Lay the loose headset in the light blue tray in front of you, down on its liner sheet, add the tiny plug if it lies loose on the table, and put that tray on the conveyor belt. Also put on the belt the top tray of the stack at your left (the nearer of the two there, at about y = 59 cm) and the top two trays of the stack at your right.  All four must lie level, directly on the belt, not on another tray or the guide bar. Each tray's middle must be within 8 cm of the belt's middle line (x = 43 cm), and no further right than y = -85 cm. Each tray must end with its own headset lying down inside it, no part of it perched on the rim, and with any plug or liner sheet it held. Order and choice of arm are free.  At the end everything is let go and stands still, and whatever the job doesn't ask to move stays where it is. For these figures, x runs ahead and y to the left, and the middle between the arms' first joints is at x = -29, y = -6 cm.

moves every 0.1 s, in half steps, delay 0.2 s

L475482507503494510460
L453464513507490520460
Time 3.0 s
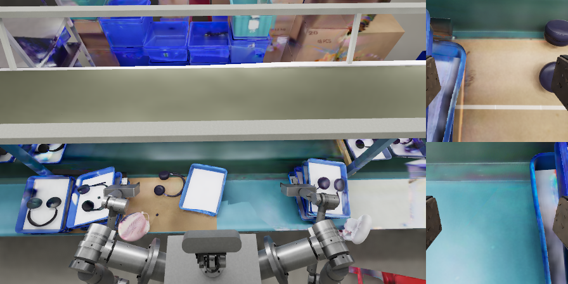C557 R607800372495584555600504503078e612790257 L386795370496581559600502504069e382790256

L418464517509488524467
L389472520511488526484
L405480514507490520493
L440490508505492514500
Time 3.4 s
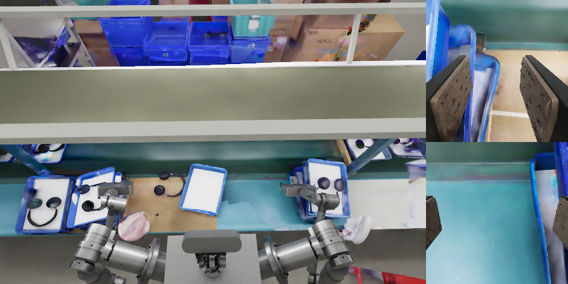C557 R607800372495584555600504503078e612790257 L370788374479575563598517513029e378789257

L475494504502496507500
hold
hold
hold
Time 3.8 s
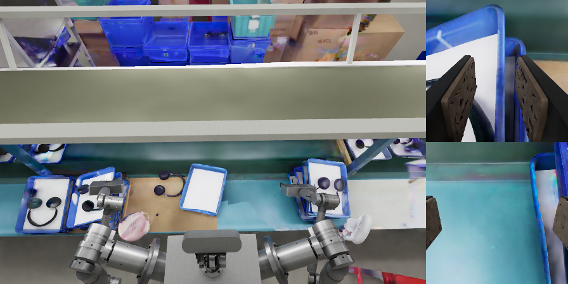C557 R607800372495584555600504503078e612790257 L362787374472572563596523517026e374788256

hold
L499506514498502499500
L499512529
L498524533498502499500
L495534531498504499500
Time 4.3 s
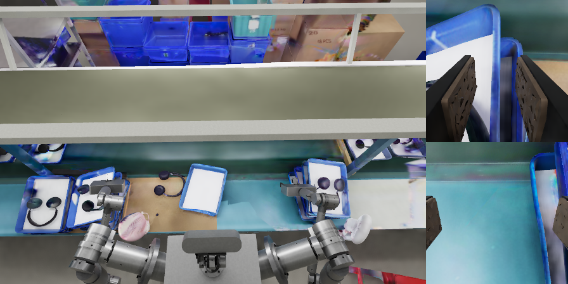C557 R607800372495584555600504503078e612790257 L362788377473573563596522515026e374788257

L492536514
L493534500
L495526496
L497520498
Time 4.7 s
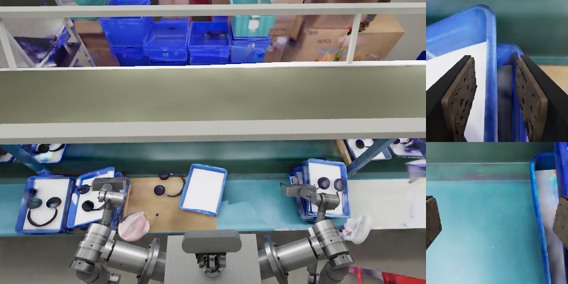C557 R607800372495584555600504503078e612790257 L361795381475573563597522513026e373788258

L498514499
L498512499
L498508499500500500473
L498502499500500500473
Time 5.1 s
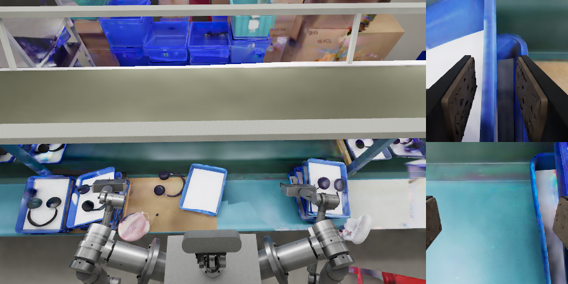C557 R607800372495584555600504503078e612790257 L360798381475573563597522513026e374788255

L500500500500500500491
L503500500500500500493
L500500500500500500493
L500500500500500500493
L503488502502500504493
L506478505501500508493
L511468513503500520493
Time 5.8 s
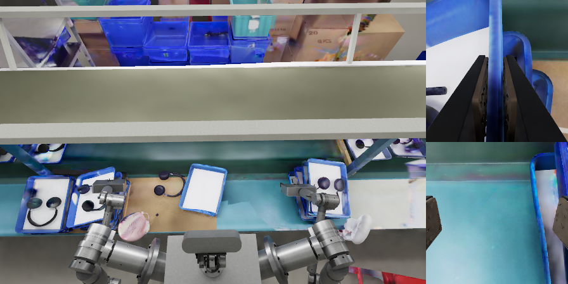C557 R607800372495584555600504503078e612790257 L360798380473573562596523515008e374788255

L516462519503502530493
L514468518503504527493
L512476514503502520493
L505488506502502511493
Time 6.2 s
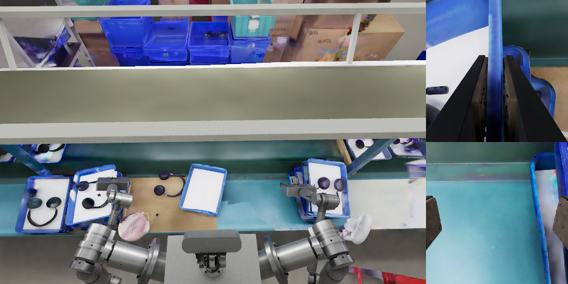C557 R607800372495584555600504503078e612790257 L363792384462566564591538515008e374789259

L500496503
hold
hold
hold
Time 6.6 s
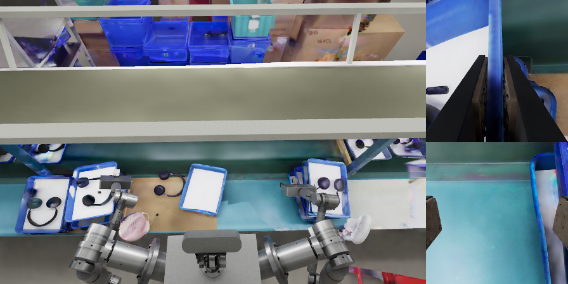C557 R607800372495584555600504503078e612790257 L364791384460565565590541515008e374789260

hold
L505500514
L510500527
L522502561500504500493
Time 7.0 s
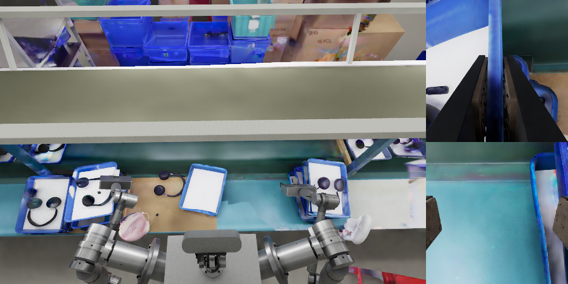C557 R607800372495584555600504503078e612790257 L364791385460565565590542514008e374789263

L530506587
L537506609502506501493
L543504624502508501493
L545502625500506500493
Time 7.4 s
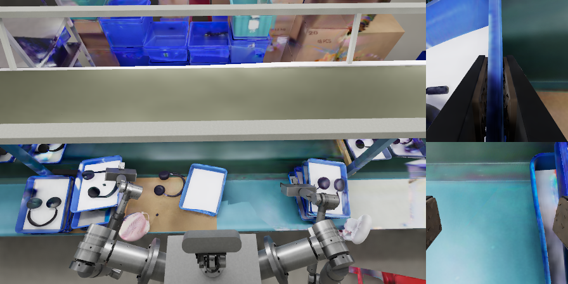C557 R607800372495584555600504503078e612790257 L370793402462565566590542512008e375790278

L544504622500506500493
L545504625502508501493
L545502625502506501493
L545502625502506501493
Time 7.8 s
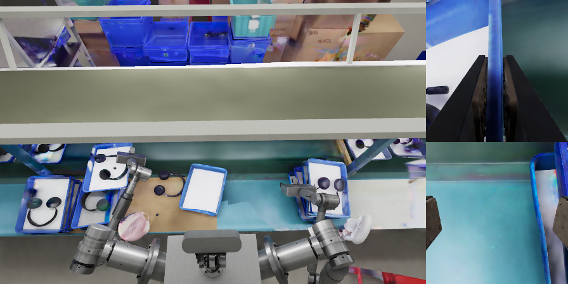C557 R607800372495584555600504503078e612790257 L378796427464565567590542507008e378788301

L545504625500508500493
L543508621500506500493
L541516617502506501493
L532552588
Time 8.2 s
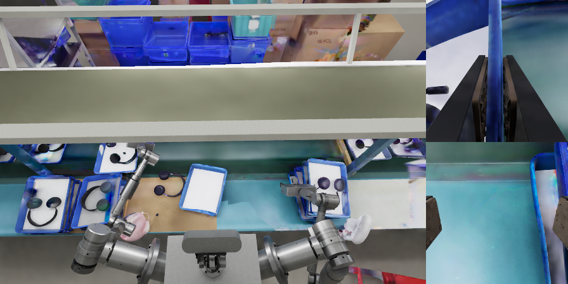C557 R607800372495584555600504503078e612790257 L387798453467565568590542503008e383782320

L523584567
L520602554
L517614545
L515596531
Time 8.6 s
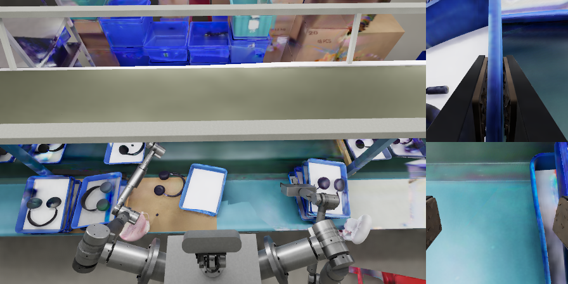C557 R607800372495584555600504503078e612790257 L391814469468565569591542503008e388777330

L509578519
L501558508
L502540501
L502524501
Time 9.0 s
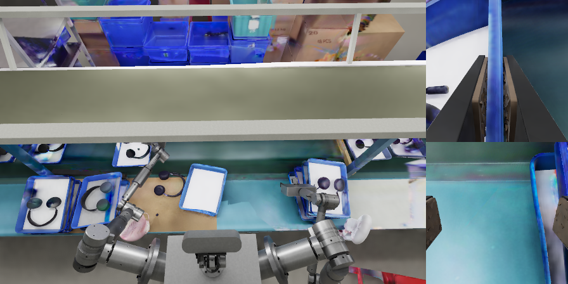C557 R607800372495584555600504503078e612790257 L393833473468565569591542503008e392775333

L500518500
L500512500
L502510501
L502506501500500500519
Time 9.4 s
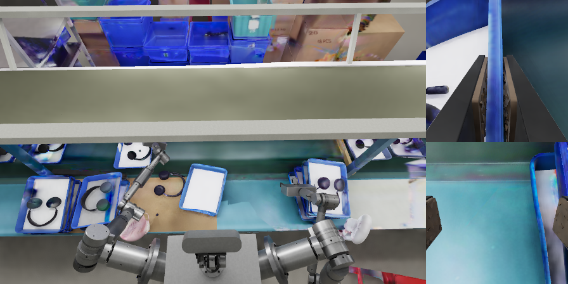C557 R607800372495584555600504503078e612790257 L393837474468564569590543502008e393774334

L502500501501500498519
L500500500501500498509
hold
hold
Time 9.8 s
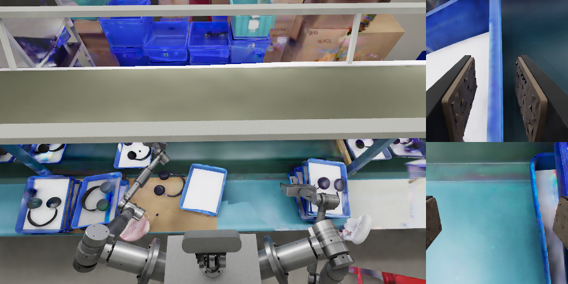C557 R607800372495584555600504503078e612790257 L394836474468564570590543501026e393774334

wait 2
L504490491
L510482480
L518466459
L524452441
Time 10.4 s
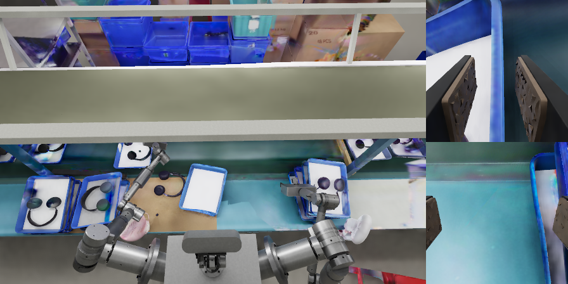C557 R607800372495584555600504503078e612790257 L394834473468563571590543502026e392776331

L535460419492512497500
L541468404485522497500
L545484389479534495506
L553492378475544494506
